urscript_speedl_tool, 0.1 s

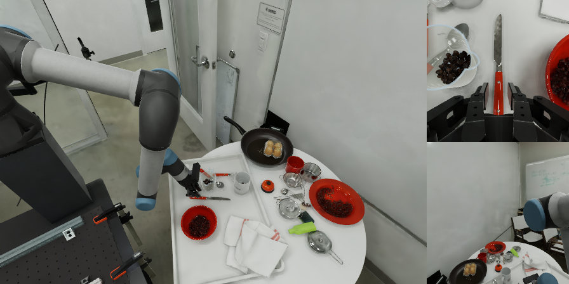R -76 954 592, 42 91 -3, -6 0 -100, 28. Camera 1019, 0 71 70, 100 0 0

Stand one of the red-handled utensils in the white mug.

speedl(in_tool([0.005, 0.000, 0.000, 0.00, 0.00, 0.00]), a=5)
rq_move(171)
